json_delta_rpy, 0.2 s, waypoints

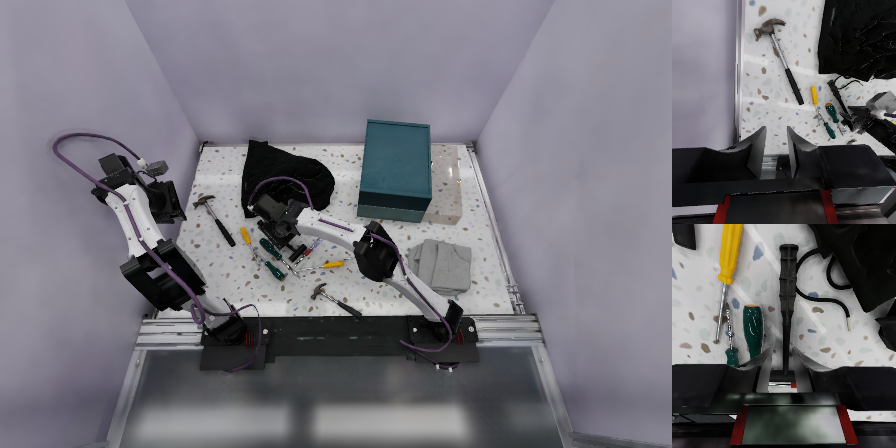R 292 189 29, 29 36 -89, 77 -64 -1, 33. L 289 469 195, 43 -3 -90, 19 -97 12, 30. Camera -173 12 964, 49 0 -87, -1 -100 0

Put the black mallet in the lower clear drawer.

{"right": {"position": {"x": 4.2, "y": -2.5, "z": -6.1}, "rotation": {"roll": -0.3, "pitch": -0.2, "yaw": -0.5}, "grip": 0.36}, "left": {"position": {"x": 0.2, "y": 0.1, "z": -0.1}, "rotation": {"roll": -0.3, "pitch": 0.3, "yaw": 0.2}}}
